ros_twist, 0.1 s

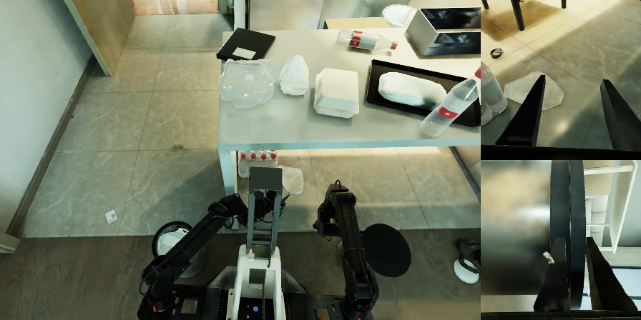R 250 -482 322, -7 -99 -13, -10 -12 99, 11. L 433 -135 354, 68 -71 -16, -72 -69 -1, 40. Camera -112 43 1477, 54 4 -84, 5 -100 -1

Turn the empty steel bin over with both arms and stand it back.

right_twist: {linear: {x: -0.006, y: 0.001, z: 0.002}, angular: {x: 0.00, y: 0.02, z: 0.05}}
right_gripper: {position: 0.000}
left_twist: {linear: {x: 0.000, y: 0.000, z: 0.000}, angular: {x: 0.00, y: 0.00, z: 0.00}}
left_gripper: {position: 0.040}
